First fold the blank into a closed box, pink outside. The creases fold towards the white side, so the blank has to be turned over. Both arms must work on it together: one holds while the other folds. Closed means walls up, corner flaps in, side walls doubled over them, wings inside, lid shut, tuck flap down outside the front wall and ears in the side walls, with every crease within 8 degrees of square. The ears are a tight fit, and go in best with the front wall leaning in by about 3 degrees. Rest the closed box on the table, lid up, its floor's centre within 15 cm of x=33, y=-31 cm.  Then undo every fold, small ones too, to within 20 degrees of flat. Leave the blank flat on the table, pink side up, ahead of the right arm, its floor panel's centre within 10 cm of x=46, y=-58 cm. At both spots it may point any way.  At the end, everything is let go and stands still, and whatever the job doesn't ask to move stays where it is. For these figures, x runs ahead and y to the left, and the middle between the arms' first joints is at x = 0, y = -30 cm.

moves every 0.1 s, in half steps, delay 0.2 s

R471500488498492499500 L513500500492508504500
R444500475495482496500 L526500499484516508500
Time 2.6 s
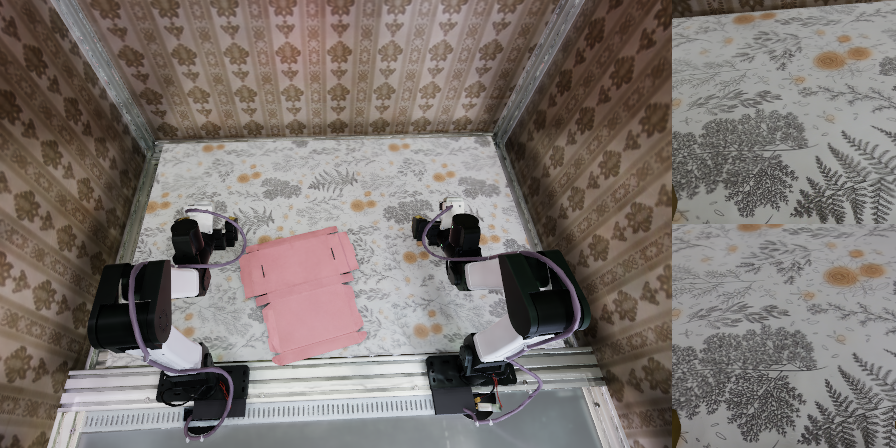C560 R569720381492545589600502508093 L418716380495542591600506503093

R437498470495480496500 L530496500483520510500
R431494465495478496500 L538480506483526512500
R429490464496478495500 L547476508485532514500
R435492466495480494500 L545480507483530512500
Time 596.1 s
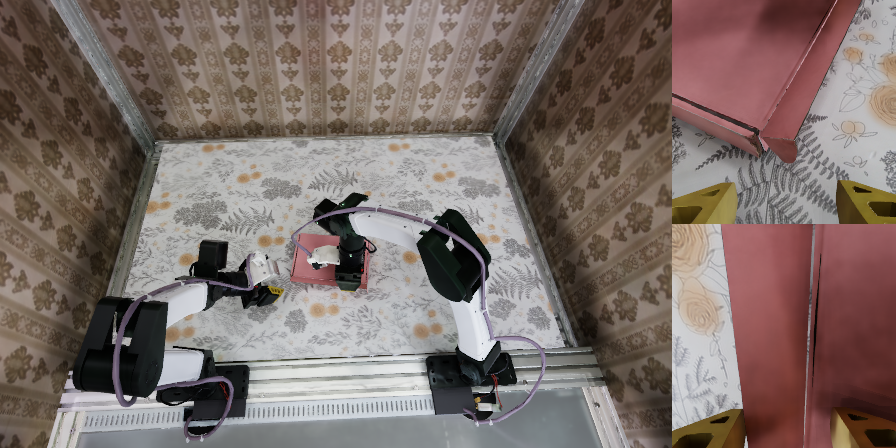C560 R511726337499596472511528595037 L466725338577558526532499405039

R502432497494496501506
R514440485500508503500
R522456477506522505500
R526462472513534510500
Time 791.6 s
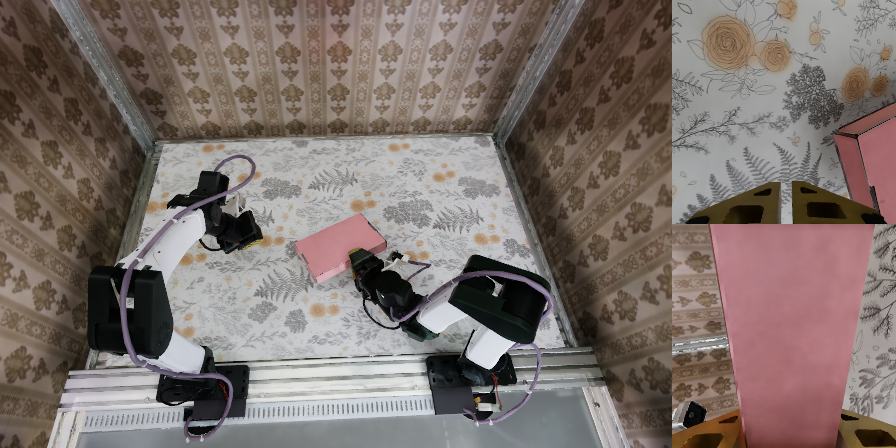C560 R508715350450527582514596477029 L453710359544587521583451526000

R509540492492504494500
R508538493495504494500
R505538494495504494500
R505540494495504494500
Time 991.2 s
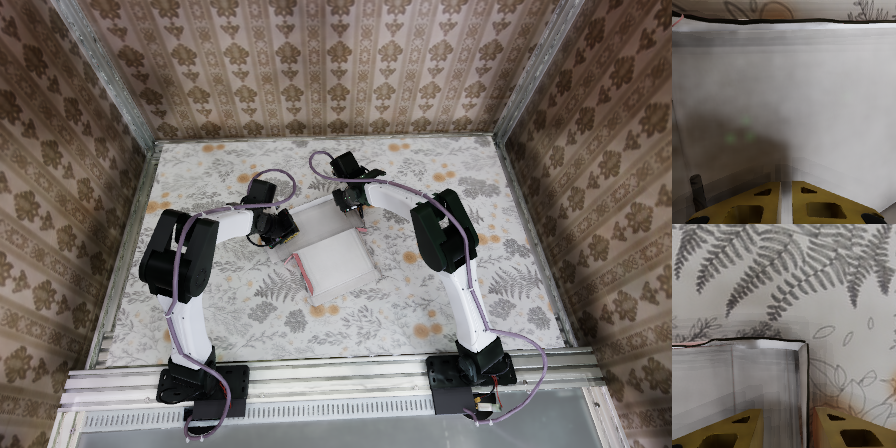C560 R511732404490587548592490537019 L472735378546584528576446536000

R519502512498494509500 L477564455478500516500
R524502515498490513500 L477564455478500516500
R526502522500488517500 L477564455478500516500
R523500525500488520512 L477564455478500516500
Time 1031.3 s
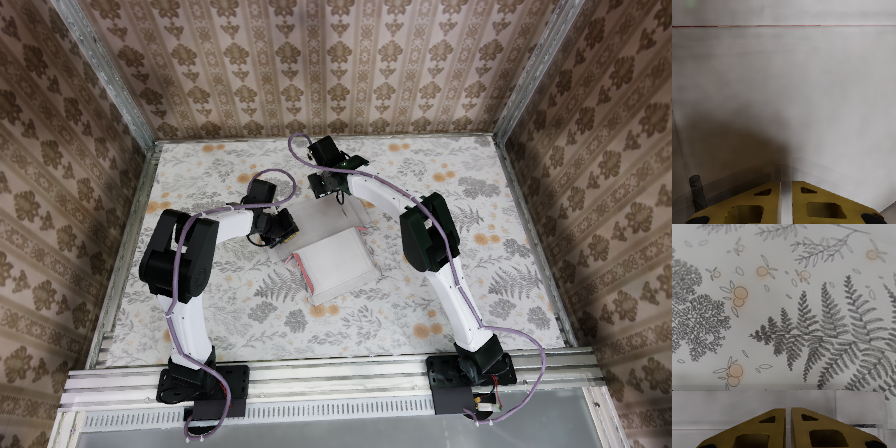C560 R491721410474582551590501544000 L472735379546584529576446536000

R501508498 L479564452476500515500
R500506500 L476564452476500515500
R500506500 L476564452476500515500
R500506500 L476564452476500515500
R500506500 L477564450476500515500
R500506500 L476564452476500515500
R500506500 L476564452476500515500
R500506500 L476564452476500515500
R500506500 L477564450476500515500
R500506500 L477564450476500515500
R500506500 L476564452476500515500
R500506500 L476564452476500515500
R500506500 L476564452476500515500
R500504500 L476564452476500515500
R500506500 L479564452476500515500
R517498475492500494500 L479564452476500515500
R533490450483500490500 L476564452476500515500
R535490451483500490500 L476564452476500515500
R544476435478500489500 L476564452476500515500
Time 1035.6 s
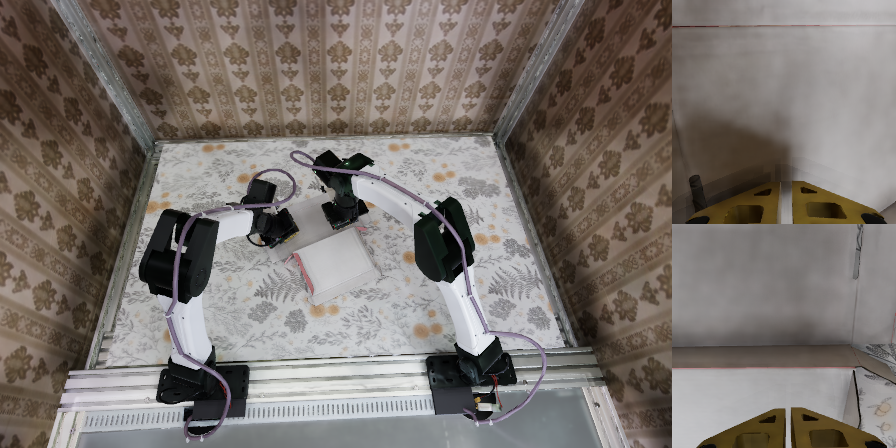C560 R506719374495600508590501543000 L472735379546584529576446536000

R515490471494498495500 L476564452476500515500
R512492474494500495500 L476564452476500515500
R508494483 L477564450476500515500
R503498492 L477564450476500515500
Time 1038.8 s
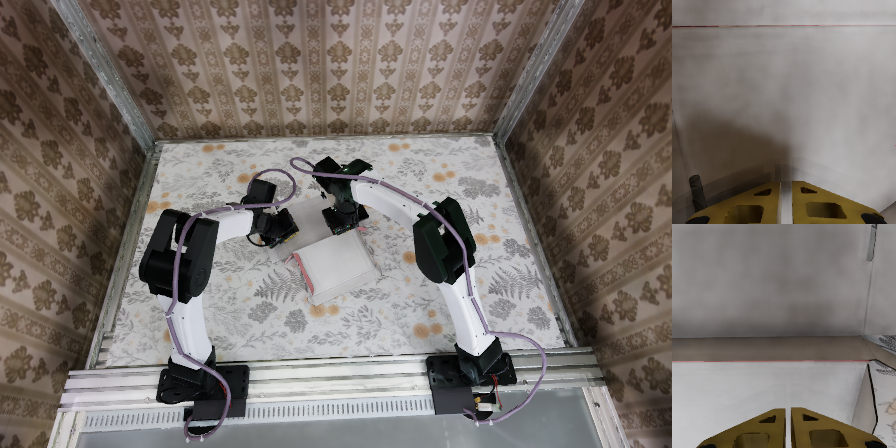C560 R506722371496600507590501543000 L472735379546584529576446536000

R509562494494500495500 L477564450476500515500
R508556496495500496500 L479564452476500515500
R508556496495500496500 L476564452476500515500
R509556494495500496500 L476564452476500515500
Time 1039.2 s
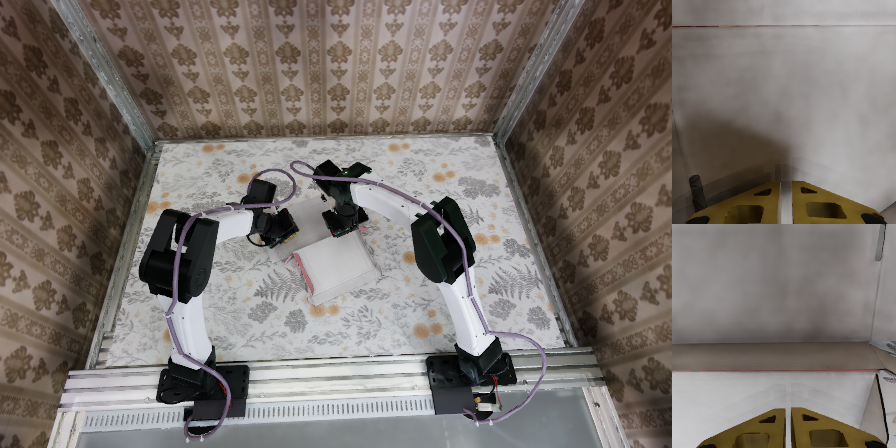C560 R506725371496600507590501543000 L472735379546584529576446536000

R509554494495500496500 L477564450476500515500
R509550494494500495500 L478564453476500515500
R508544496494500495500 L476564452476500515500
R508542496495500496500 L476564452476500515500
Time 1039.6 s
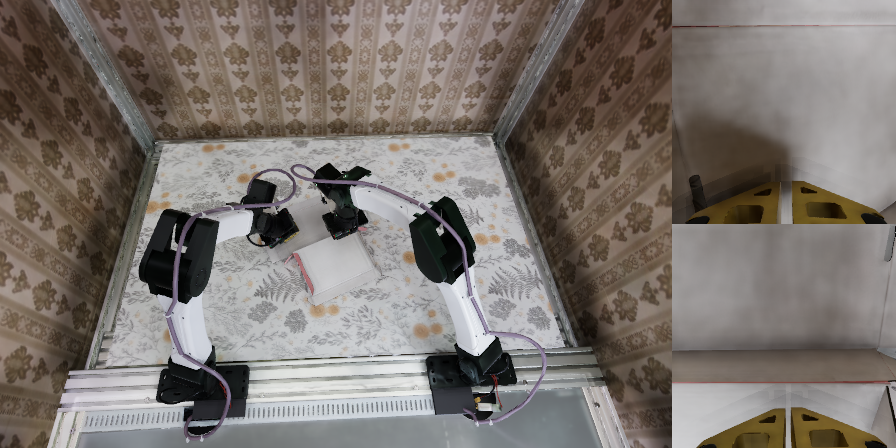C560 R507727371495600507590501543000 L472735379546584529576446536000

R508540496495500496500 L477564450476500515500
R508538496496500495500 L477564450476500515500
R510538493495500494500 L476564452476500515500
R510534493495500494500 L477564450476500515500
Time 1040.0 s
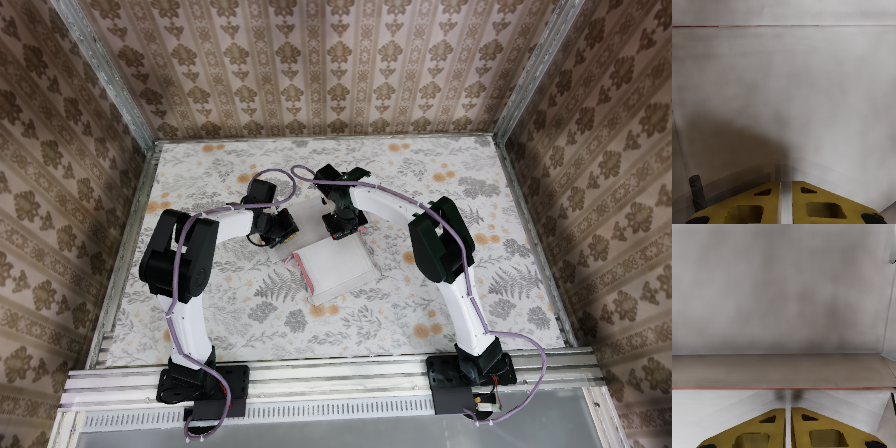C560 R506728371495600507590501543000 L472735379546584529576446536000

R509532494495500494500 L476564452476500515500
R509530494496500495500 L476564452476500515500
R509530494495500496500 L477564450476500515500
R509530494495500496500 L477564450476500515500
R509530494496500495500 L476564452476500515500
R508530493496498495500 L476564452476500515500
R511532486496498495500 L476564452476500515500
R516532479495498496500 L477564450476500515500
R519534474494500495500 L477564450476500515500
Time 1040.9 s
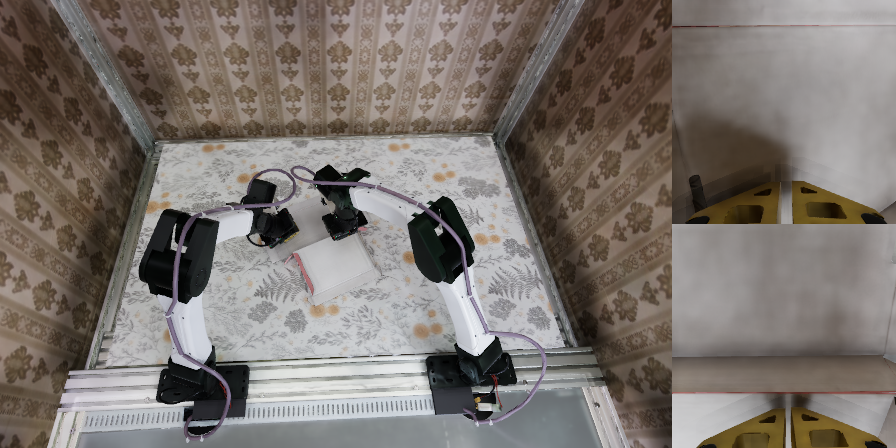C560 R506729371495600507590501543000 L472735379546584529576446536000

R521534468493500492500 L477564450476500515500
R525534464492500491500 L476564452476500515500
R527536458492500491500 L476564452476500515500
R529536452488500489500 L477564450476500515500
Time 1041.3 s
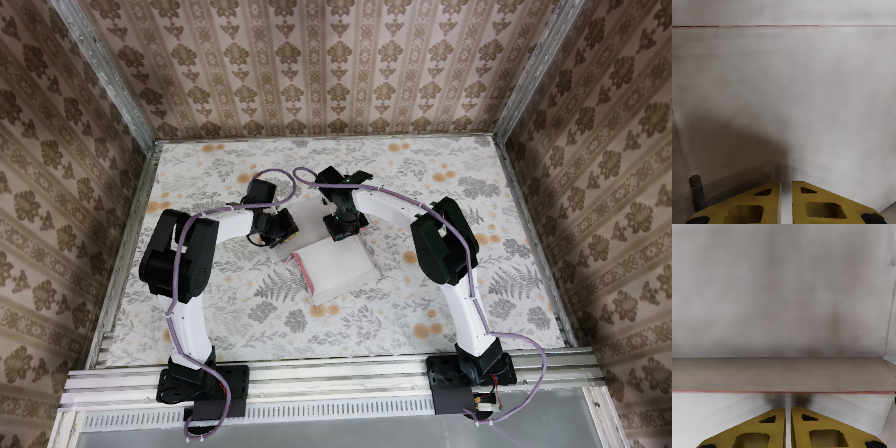C560 R506729371492599511590503543000 L472735379546584529576446536000

R533538447487500488500 L477564450476500515500
R533538447484500485500 L476564452476500515500
R534536445484500485500 L476564452476500515500
R537536441482500484500 L476564452476500515500
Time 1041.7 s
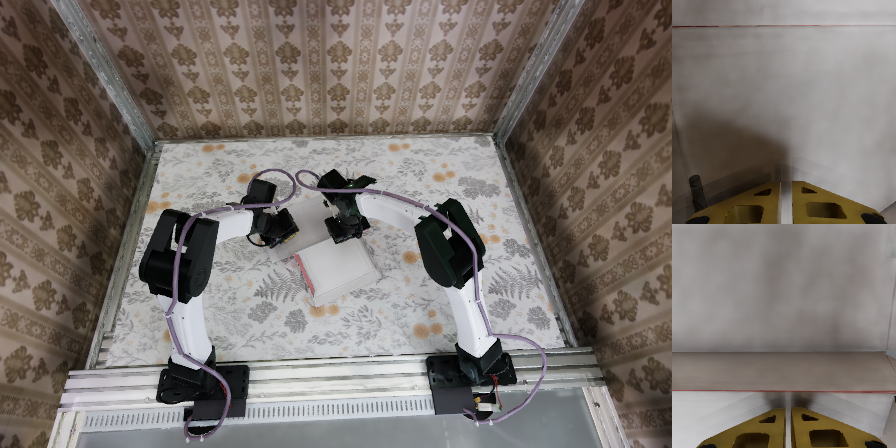C560 R507729370490599513590504543000 L472735379546584529576446536000

R537538438482498484500 L477564450476500515500
R537538438480498483500 L477564450476500515500
R536536442479498482500 L476564452476500515500
R536536442477498480500 L477564450476500515500
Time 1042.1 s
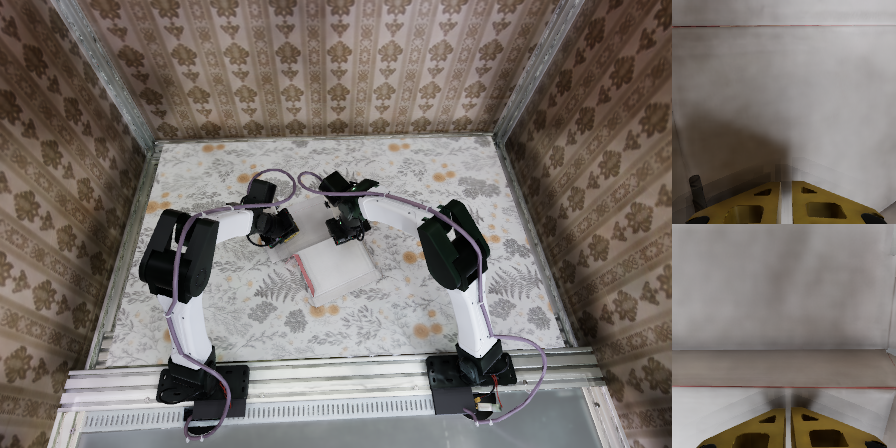C560 R507729369488598515590504543000 L472735379546584529576446536000

R536536442477498480500 L477564450476500515500
R536536442477498480500 L476564452476500515500
R536536442477498480500 L476564452476500515500
R536536442477498480500 L477564450476500515500
R536536442477498480500 L478564453476500515500
R536536442477498480500 L476564452476500515500
R536536442477498480500 L476564452476500515500
R536536442477498480500 L477564450476500515500
R536536442477498480500 L477564450476500515500
R539540439477498480500 L476564452476500515500
R541542433477498480500 L476564452476500515500
R543544430477498480500 L476564452476500515500
R544546425476498479500 L477564450476500515500
R545550424477498478500 L477564450476500515500
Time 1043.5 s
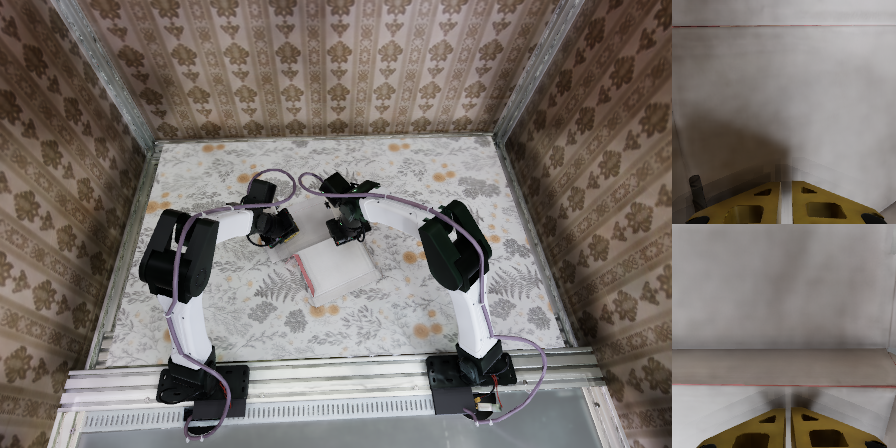C560 R507729369487598516590505543000 L472735379546584529576446536000

R548552423477500478500 L476564452476500515500
R549554422474498478500 L476564452476500515500
R550554420474498478500 L476564452476500515500
R548554423472498477500 L476564452476500515500
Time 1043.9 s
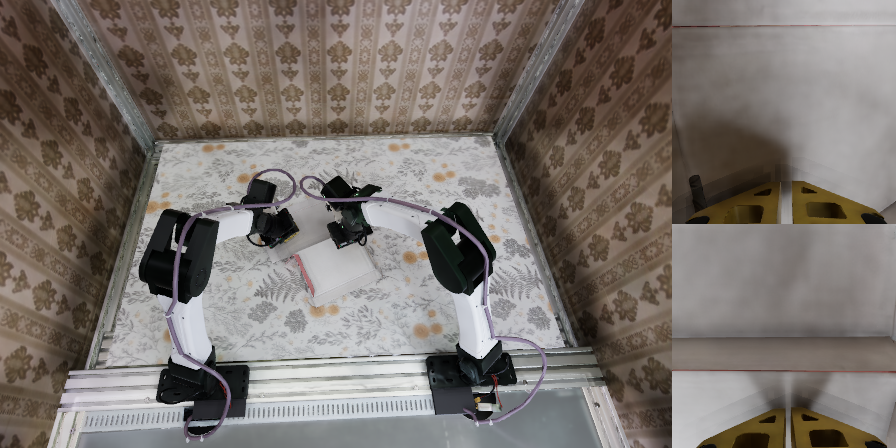C560 R508730368487598517590505543000 L472735379546584529576446536000

R548554423471498475500 L479564452476500515500
R548554426471498475500 L479564452476500515500
R548554426471498475500 L477564450476500515500
R548554426471498475500 L476564452476500515500
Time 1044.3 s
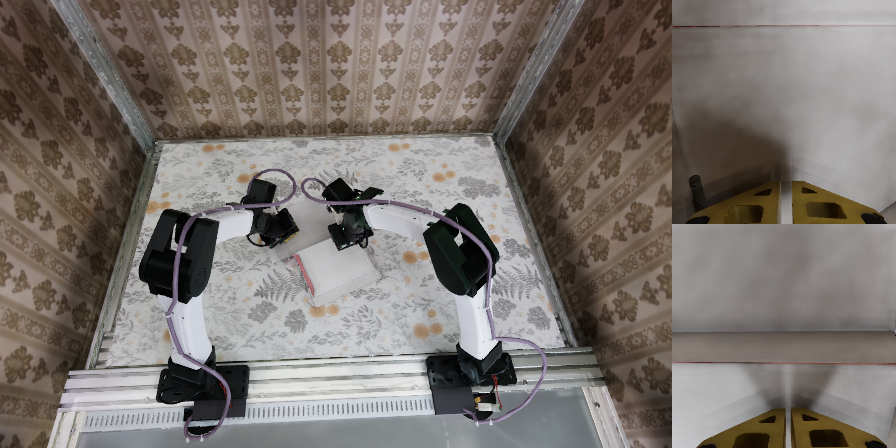C560 R508730367486597519590505543000 L472735379546584529576446536000

R547552428471498475500 L476564452476500515500
R547552428469498474500 L476564452476500515500
R547552428469498474500 L477564450476500515500
R547552428469498474500 L477564450476500515500
R548552426469498474500 L476564452476500515500
R547552428469498474500 L476564452476500515500
R547552428469498474500 L477564450476500515500
R539542439476498479500 L477564450476500515500
R530530450480498483500 L476564452476500515500
R522520464485498486500 L476564452476500515500
R514510475489500492500 L477564450476500515500
R505500486495500496500 L477564450476500515500
R497490498500500500500 L476564452476500515500
R498478499495498496500 L477564450476500515500
R501466498492498494500 L476564452476500515500
R503456500490498490500 L476564452476500515500
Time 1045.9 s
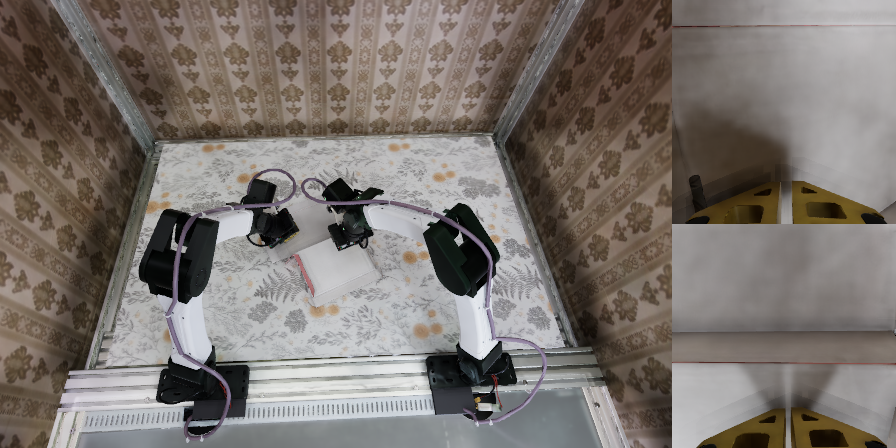C560 R508730367486597519590505543000 L472735379546584529576446536000

R506450499488498489500 L476564452476500515500
R509450494485498486500 L476564452476500515500
R514454491484498485500 L477564450476500515500
R518456486482498484500 L477564450476500515500
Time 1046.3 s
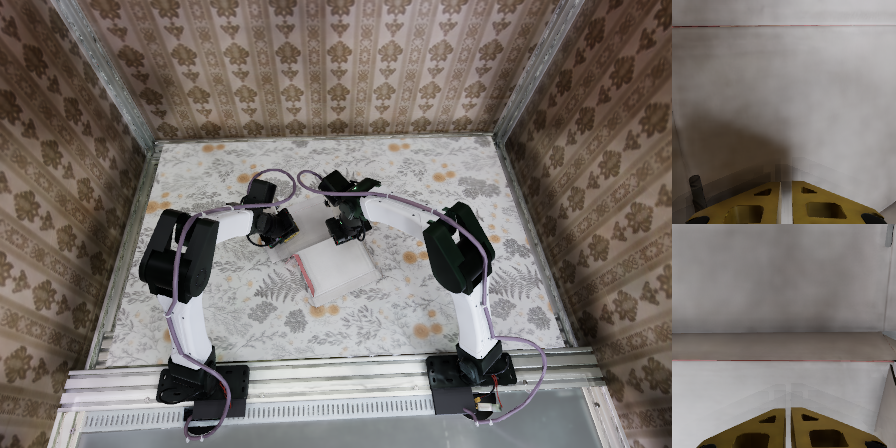C560 R506724368489598515590504543000 L472735379546584529576446536000

R522456484482498484500 L476564452476500515500
R546468495485498486500 L476564452476500515500
R568480506489498492500 L477564450476500515500
R580488513490498493500 L477564450476500515500
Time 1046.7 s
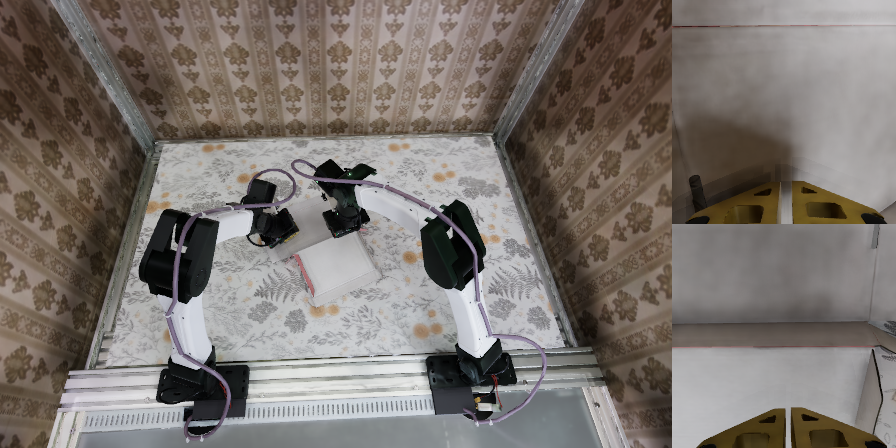C560 R506719368493599510590502543000 L472735379546584529576446536000

R563488510495496494500 L476564452476500515500
R550482503498494496500 L476564452476500515500
R540478500498492499500 L476564452476500515500
R537476501500492500500 L477564450476500515500
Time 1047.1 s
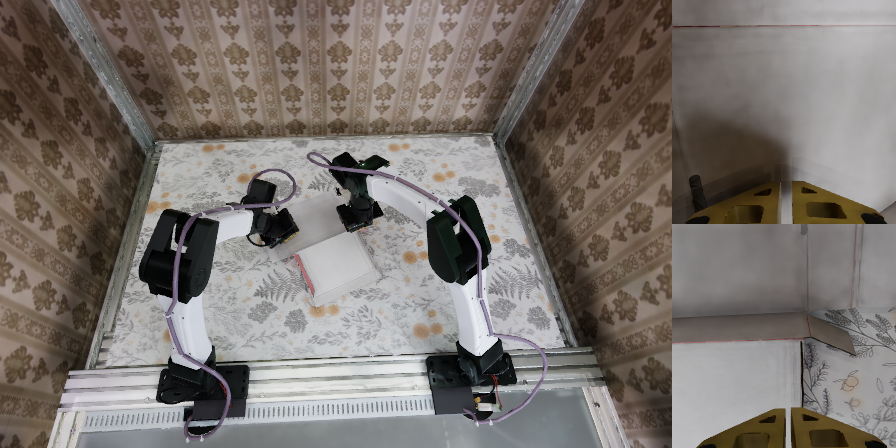C560 R516720372497600505592501540000 L472735379546584529576446536000

R535468507502494501500 L477564450476500515500
R532466507503494502500 L476564452476500515500
R528464506505494504500 L476564452476500515500
R525464504505494504500 L476564452476500515500
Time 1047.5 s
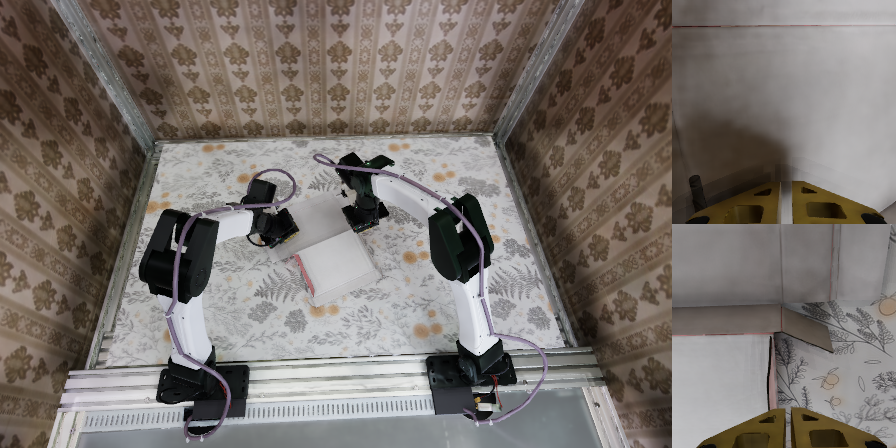C560 R520722372498600503591500541000 L472735379546584529576446536000

R524460505505494504500 L476564452476500515500
R523456510508494503500 L476564452476500515500
R517456508509494504500 L477564450476500515500
R512456504509494504500 L477564450476500515500
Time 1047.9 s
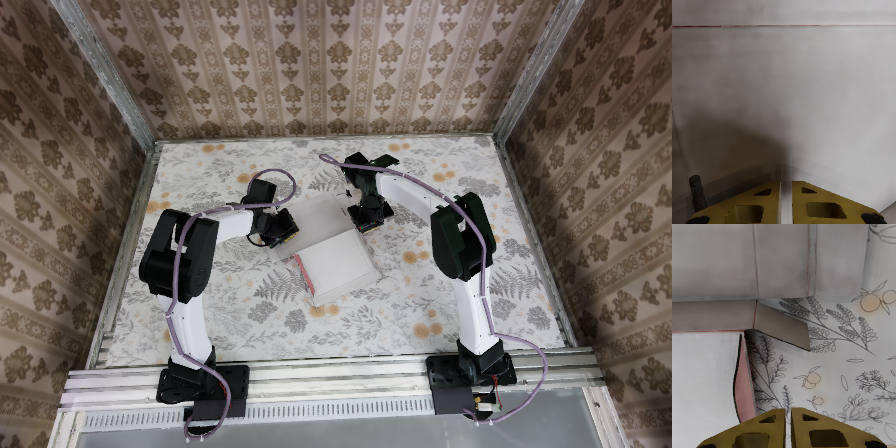C560 R524723373499600501591500542000 L472735379546584529576446536000

R509456502508496506500 L476564452476500515500
R505456504508496506500 L476564452476500515500
R506456505509496504500 L477564450476500515500
R506456505509496504500 L477564450476500515500
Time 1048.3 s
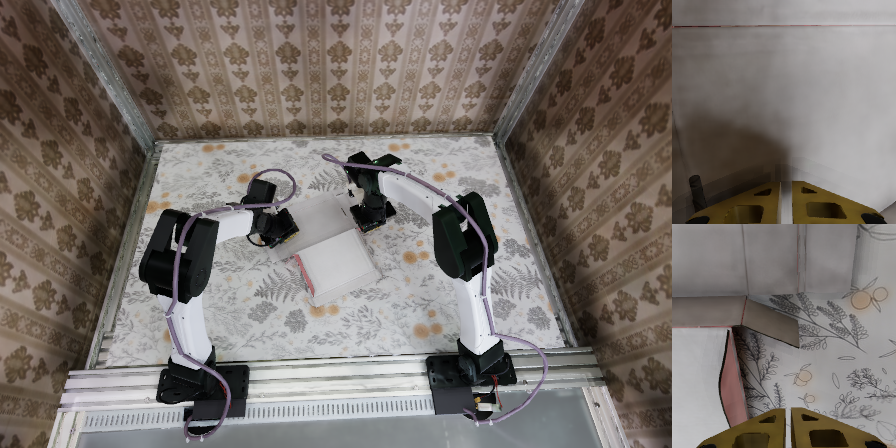C560 R525723373499600501591500542000 L472735379546584529576446536000

R505460504508498503500 L477564450476500515500
R504474501 L477564450476500515500
R504492498 L476564452476500515500
R504504498 L476564452476500515500
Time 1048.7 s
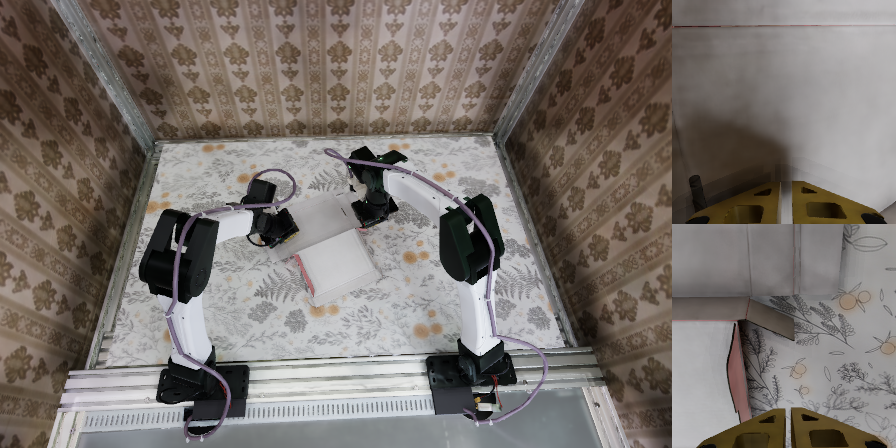C560 R525717374496600506590501543000 L472735379546584529576446536000

R502504497 L476564452476500515500
R502504497 L477564450476500515500
R501504498 L477564450476500515500
R500504500 L476564452476500515500
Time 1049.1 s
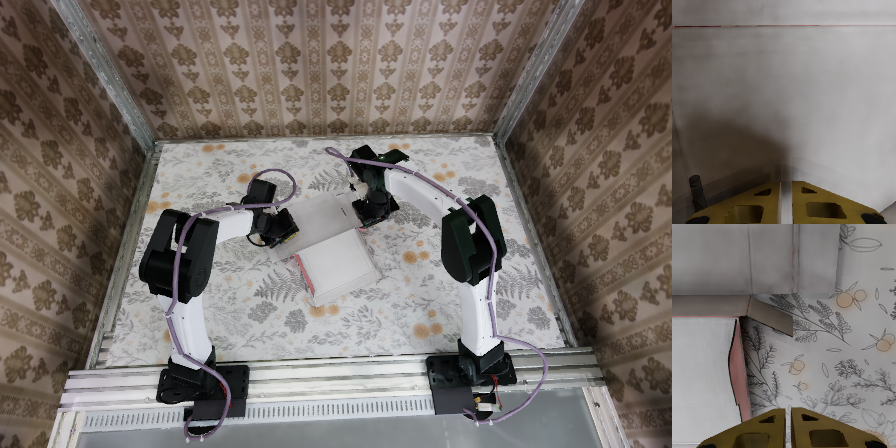C560 R525717374496600506590501544000 L472735379546584529576446536000

R499504502 L476564452476500515500
R499504502 L477564450476500515500
R498504503 L477564450476500515500
R498504503 L477564450476500515500
R498502503 L476564452476500515500
R499504502 L476564452476500515500
R499506502 L476564452476500515500
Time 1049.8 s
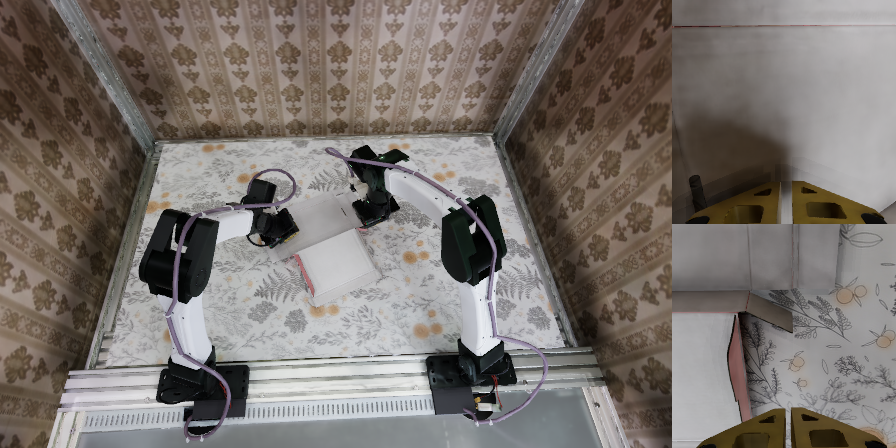C560 R525717374497600505590501544000 L472735379546584529576446536000

R500506500 L477564450476500515500
R500506500 L479564452476500515500
R500506500 L476564452476500515500
R500504500 L476564452476500515500
L476564452476500515500
L476564452476500515500
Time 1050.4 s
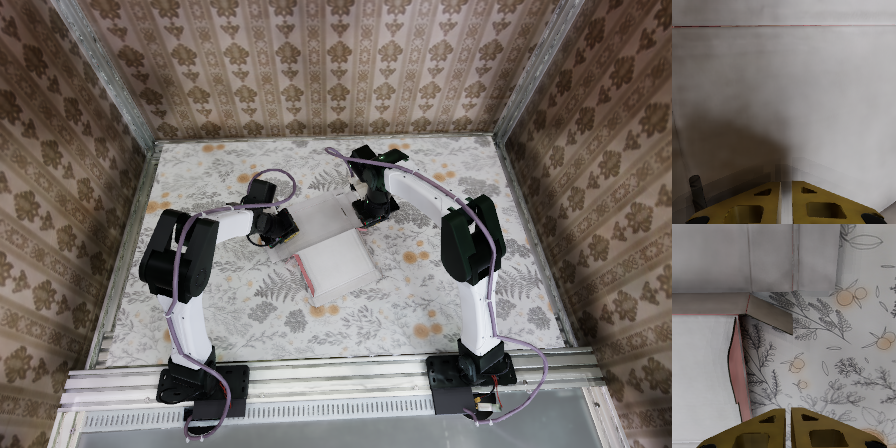C560 R525717374497600505590501544000 L472735379546584529576446536000

R499518502 L477564450476500515500
R499538502 L479564452476500515500
R499552502 L476564452476500515500
R500560500 L476564452476500515500
R498554503 L477564450476500515500
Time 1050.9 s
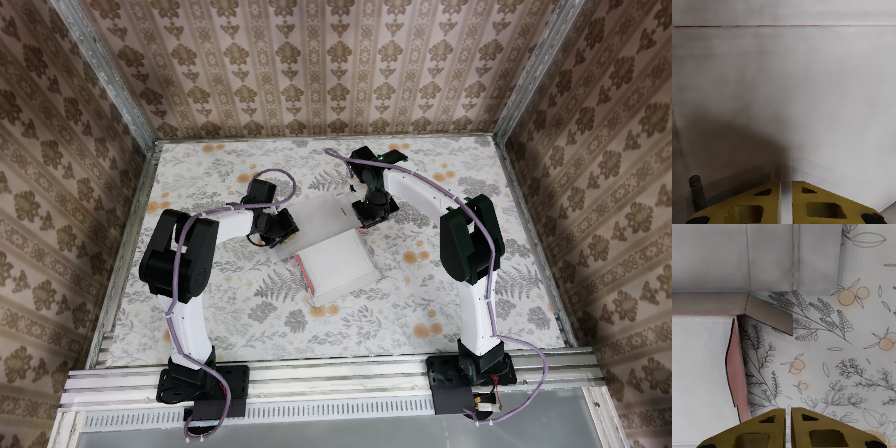C560 R525719373497600504590501544000 L472735379546584529576446536000

R496536505 L477564450476500515500
R495530506 L476564452476500515500
R496528505 L476564452476500515500
R499532502 L476564452476500515500
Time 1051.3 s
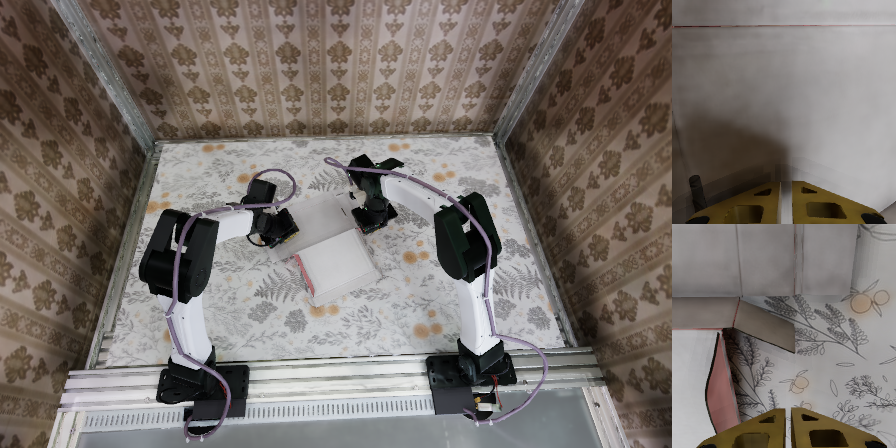C560 R525725373498600504590501544000 L472735379546584529576446536000

R500534500 L477564450476500515500
R501534498 L477564450476500515500
R500534500 L476564452476500515500
R500528500 L476564452476500515500
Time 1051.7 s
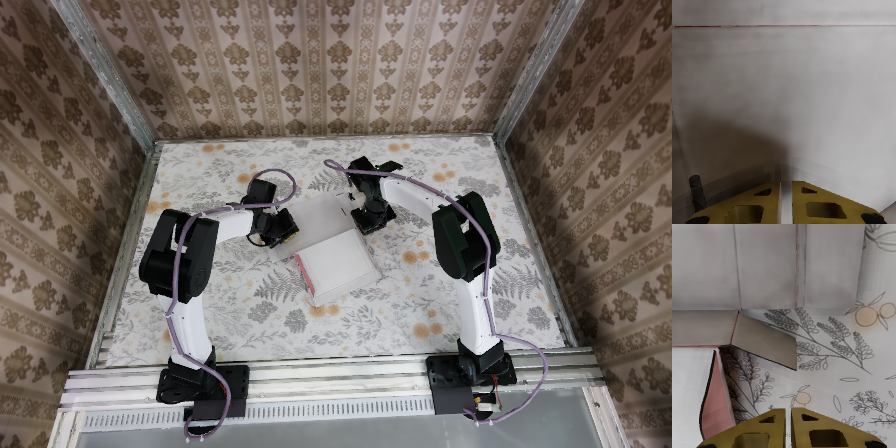C560 R525727374497600504590501544000 L472735379546584529576446536000

R500522500 L476564452476500515500
R501516498 L476564452476500515500
R501514498 L477564450476500515500
R502514497 L479564452476500515500
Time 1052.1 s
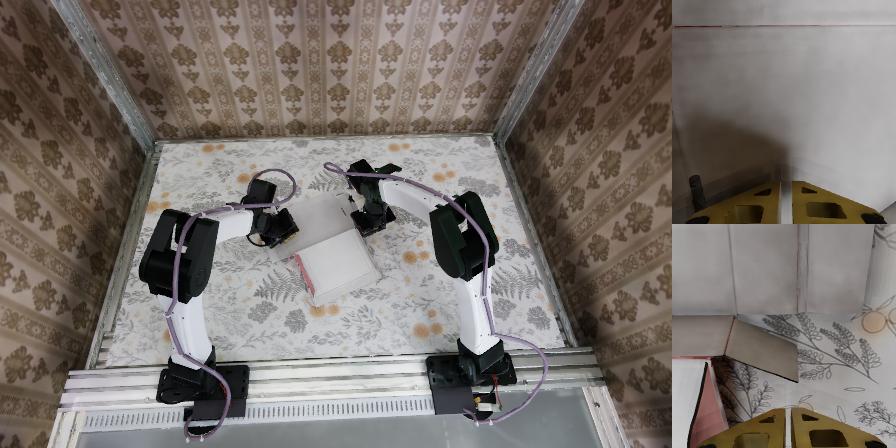C560 R525730374497600504590501544000 L472735379546584529576446536000

R501510498 L476564452476500515500
R500506500 L476564452476500515500
L477564450476500515500
L476564452476500515500
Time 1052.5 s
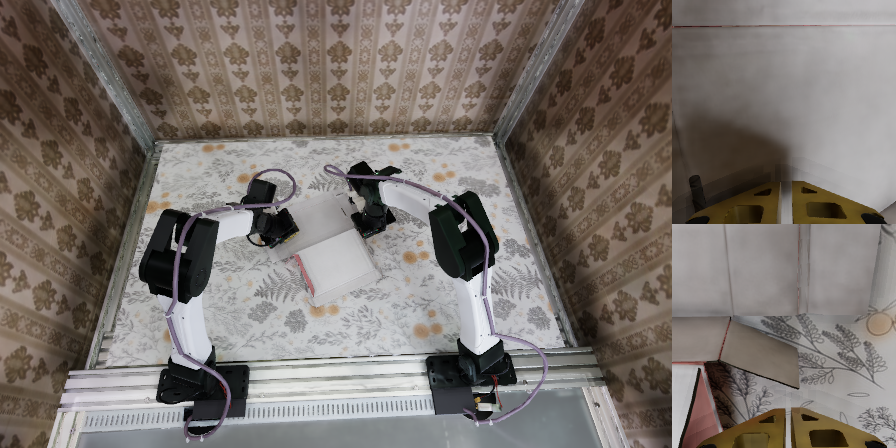C560 R525731373497600504590501544000 L472735379546584529576446536000

L476564452476500515500
L476564452476500515500
L477564450476500515500
R498500503 L477564450476500515500
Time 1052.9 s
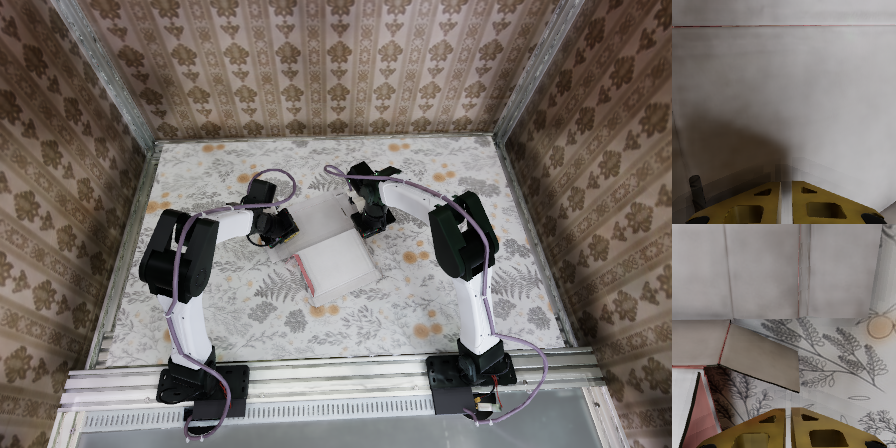C560 R525731374497600504590501544000 L472735379546584529576446536000

R496500509 L476564452476500515500
R492498517 L476564452476500515500
R488496523 L476564452476500515500
R487488528 L477564450476500515500
R488484526 L477564450476500515500
R494486518 L477564450476500515500
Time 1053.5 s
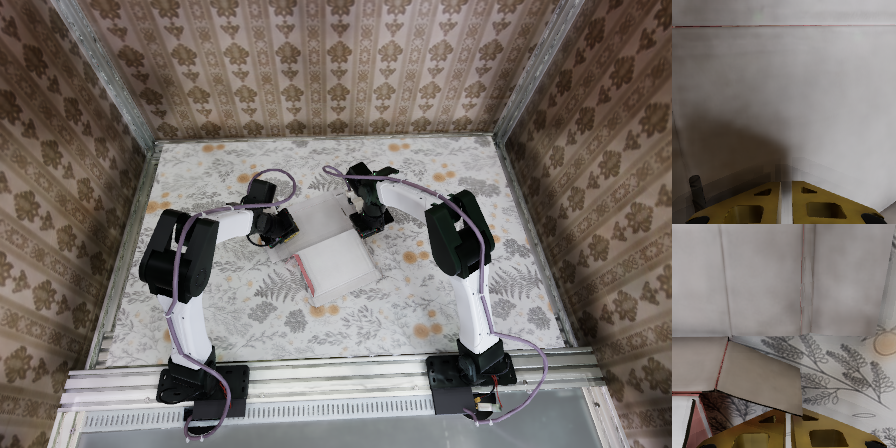C560 R524733376497600504590501544000 L472735379546584529576446536000

R494488515 L476564452476500515500
R495490514 L476564452476500515500
R496490512 L477564450476500515500
R500488507 L477564450476500515500
